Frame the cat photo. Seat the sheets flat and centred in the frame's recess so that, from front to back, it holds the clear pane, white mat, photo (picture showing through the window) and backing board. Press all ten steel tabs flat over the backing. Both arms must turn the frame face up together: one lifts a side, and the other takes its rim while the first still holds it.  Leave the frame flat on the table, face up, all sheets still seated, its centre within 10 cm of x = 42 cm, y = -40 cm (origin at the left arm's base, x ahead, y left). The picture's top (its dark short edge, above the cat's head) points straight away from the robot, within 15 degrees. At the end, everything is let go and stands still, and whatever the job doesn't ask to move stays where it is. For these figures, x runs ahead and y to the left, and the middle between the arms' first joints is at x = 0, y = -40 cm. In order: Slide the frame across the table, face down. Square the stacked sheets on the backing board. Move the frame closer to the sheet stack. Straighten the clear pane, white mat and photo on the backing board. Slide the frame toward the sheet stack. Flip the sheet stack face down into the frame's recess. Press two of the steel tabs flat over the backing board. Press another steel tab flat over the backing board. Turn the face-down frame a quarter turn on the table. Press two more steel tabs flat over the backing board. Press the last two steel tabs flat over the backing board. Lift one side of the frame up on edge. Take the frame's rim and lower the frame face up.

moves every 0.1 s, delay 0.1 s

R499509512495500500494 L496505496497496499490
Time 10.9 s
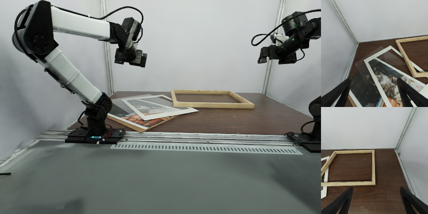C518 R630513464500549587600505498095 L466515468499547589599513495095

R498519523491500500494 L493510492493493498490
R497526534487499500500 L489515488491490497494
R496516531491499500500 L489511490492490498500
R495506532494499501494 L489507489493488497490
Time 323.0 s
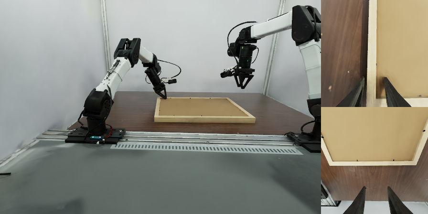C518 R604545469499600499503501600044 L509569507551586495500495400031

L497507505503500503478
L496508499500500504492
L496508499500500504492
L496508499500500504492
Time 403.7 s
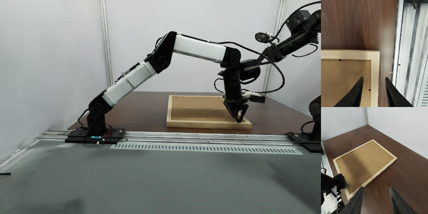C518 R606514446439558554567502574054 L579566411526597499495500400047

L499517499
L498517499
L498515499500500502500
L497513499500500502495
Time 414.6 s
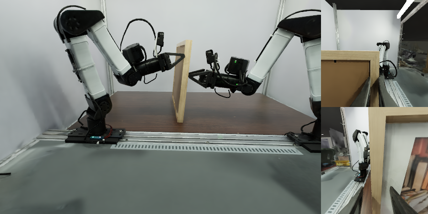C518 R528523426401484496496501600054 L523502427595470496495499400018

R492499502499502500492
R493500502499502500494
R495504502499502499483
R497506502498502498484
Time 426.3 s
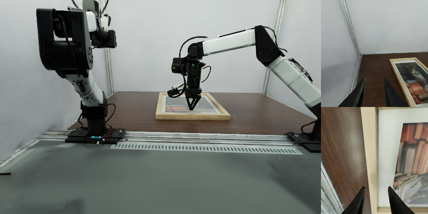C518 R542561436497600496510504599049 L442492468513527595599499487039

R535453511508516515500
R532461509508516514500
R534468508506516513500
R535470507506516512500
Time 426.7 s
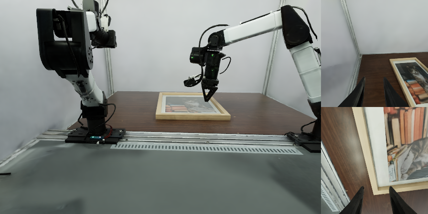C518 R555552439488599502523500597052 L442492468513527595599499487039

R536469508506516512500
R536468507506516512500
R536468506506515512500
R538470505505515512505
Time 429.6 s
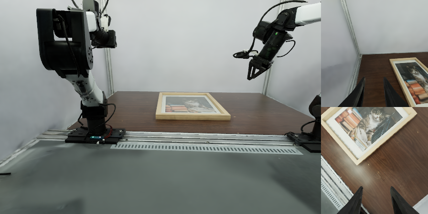C518 R602529445468591528568501574056 L442492468513527595599499487039

hold
hold
hold
hold
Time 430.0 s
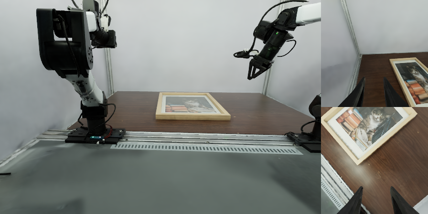C518 R602529445468591527568502574056 L442492468513527595599499487039

hold
hold
hold
hold
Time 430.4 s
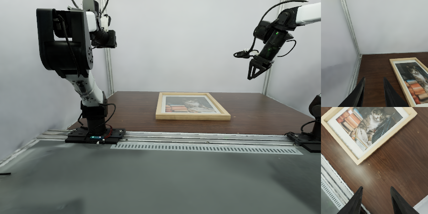C518 R602529445468591527568502574056 L442492468513527595599499487039

hold
hold
hold
hold
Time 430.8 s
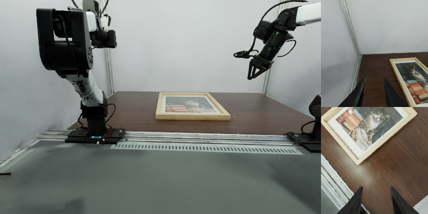C518 R602529445468591527568502574056 L442492468513527595599499487039

hold
hold
hold
hold
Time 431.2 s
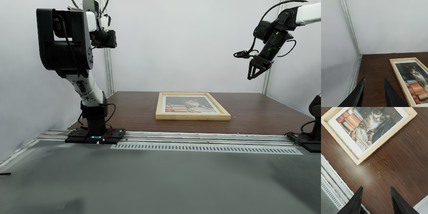C518 R602529445468591527568502574056 L442492468513527595599499487039

done
